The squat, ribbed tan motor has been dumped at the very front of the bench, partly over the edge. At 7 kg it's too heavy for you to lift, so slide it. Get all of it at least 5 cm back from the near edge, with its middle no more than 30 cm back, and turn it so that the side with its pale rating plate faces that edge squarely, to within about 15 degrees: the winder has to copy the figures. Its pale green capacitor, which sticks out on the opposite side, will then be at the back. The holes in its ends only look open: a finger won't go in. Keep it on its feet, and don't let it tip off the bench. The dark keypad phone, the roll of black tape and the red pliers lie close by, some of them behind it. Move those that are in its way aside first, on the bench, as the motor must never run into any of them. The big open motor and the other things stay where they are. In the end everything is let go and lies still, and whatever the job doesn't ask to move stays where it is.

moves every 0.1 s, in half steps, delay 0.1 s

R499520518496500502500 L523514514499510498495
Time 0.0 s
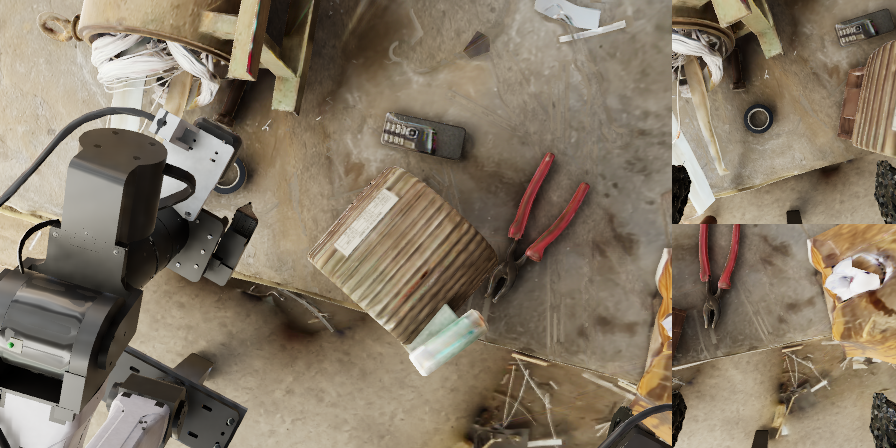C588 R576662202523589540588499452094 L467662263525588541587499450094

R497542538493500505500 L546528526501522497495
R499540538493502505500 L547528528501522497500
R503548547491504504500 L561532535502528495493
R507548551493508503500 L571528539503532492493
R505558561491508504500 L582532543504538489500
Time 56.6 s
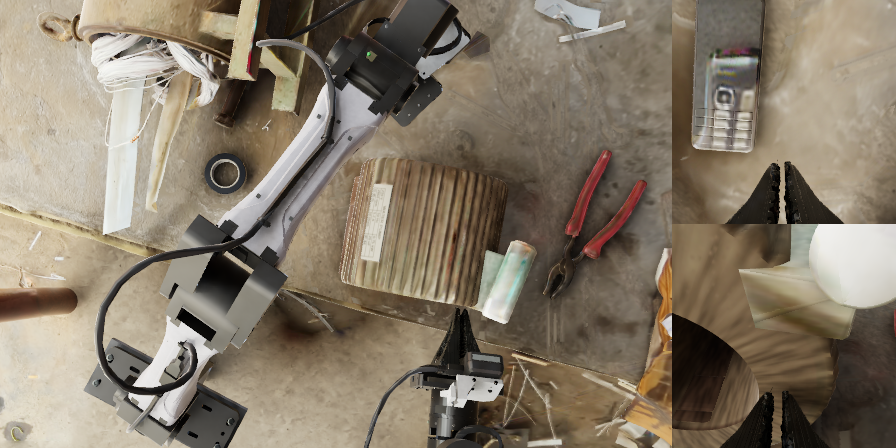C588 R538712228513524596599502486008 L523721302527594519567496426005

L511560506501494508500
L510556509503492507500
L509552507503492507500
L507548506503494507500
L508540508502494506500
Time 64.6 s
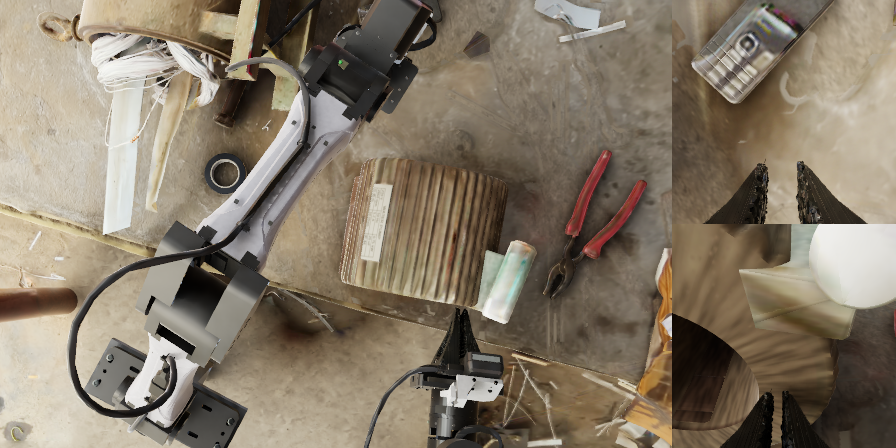C588 R538712228513524596599502486008 L514720308520592534584502446017

L492344427511526484509
L488342416511528484505
L491370423507526486512
L480362415508526483511
L470362406508526483506
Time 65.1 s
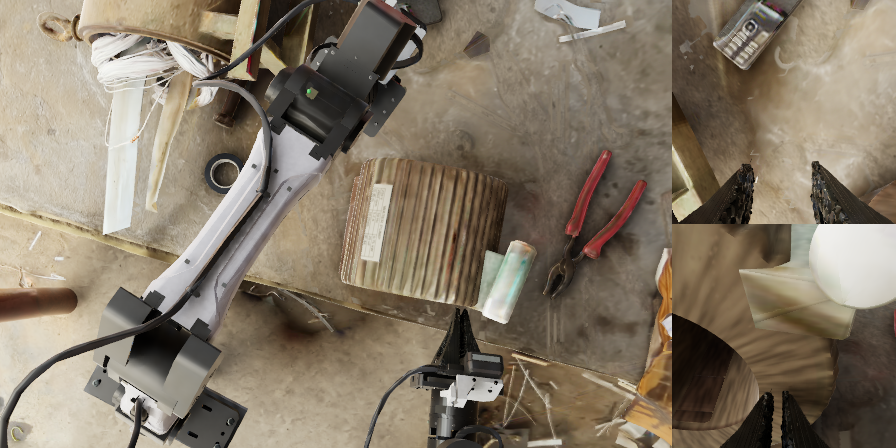C588 R538712228513524596599502486008 L509702299523591535580503440034

L477386416505524487512
L467376410509524485512
L460376402508528483506
L449384393506528484512
L447386397508528483511
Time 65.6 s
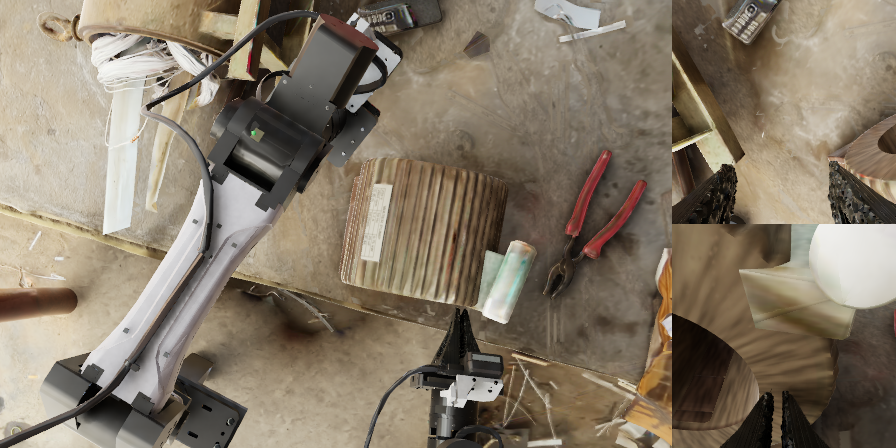C588 R538712228513524596599502486008 L498686288527590535576502435053

L453398401509528485506
L475426417505526487500
L472434416505526487512
L470438415505526487511
L463434414507526486506
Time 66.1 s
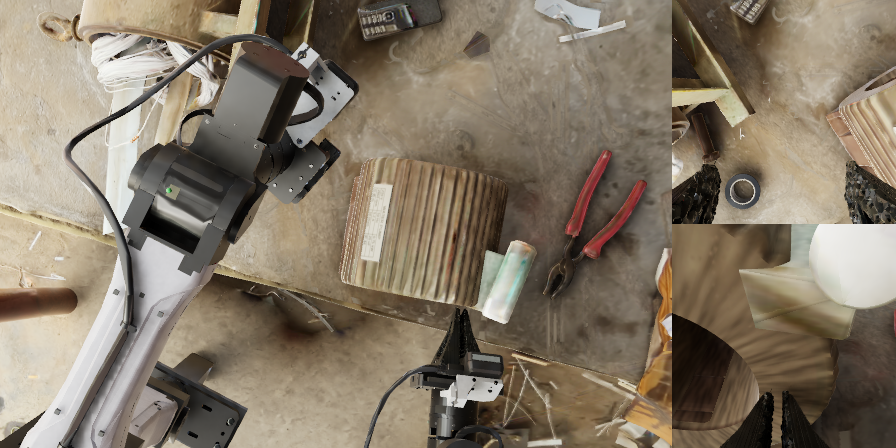C588 R538712228513524596599502486008 L489678279530589534573501432067

L467430418509524485500
L477436423509524485509
L486446428507524486509
L493454433507524486500
L499454437509522485500
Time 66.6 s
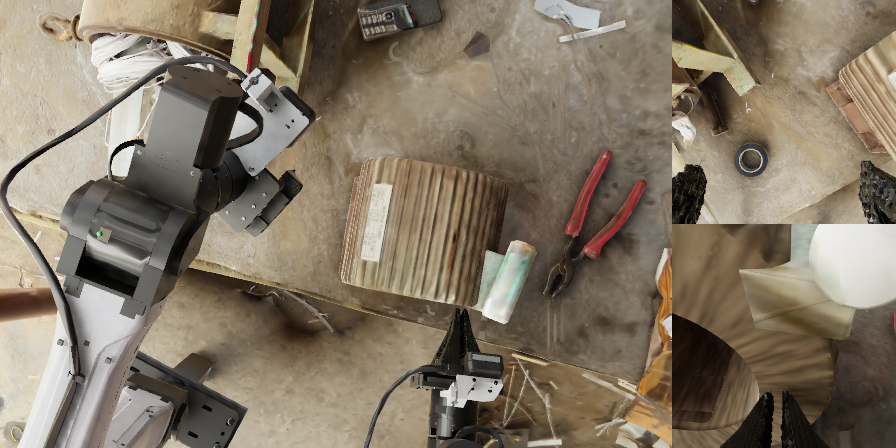C588 R538712228513524596599502486008 L479673273532589533571501429078

L502454440509522485500
L503452442509520485500
L504454444511520484500
L505452446511518484500
L507452447511518484500
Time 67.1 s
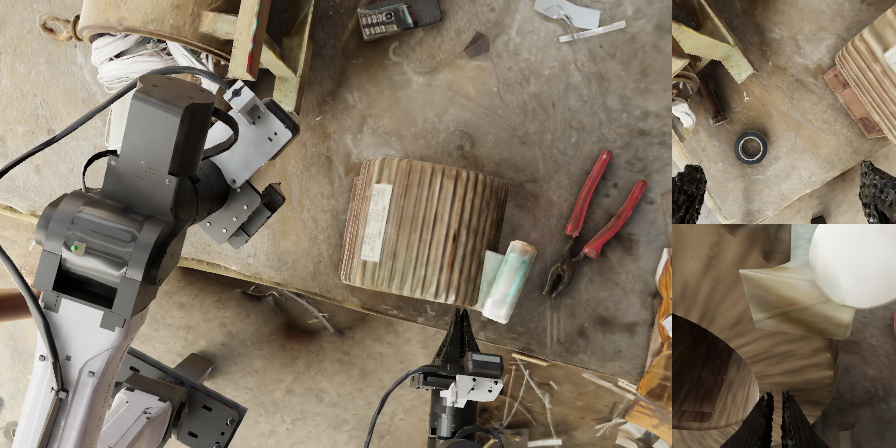C588 R538712228513524596599502486008 L476672270533589531569500428078

L511454450511518484500
L515458454511518484500
L517458458511518486500
L518456457511516486500
L517456458511516486500
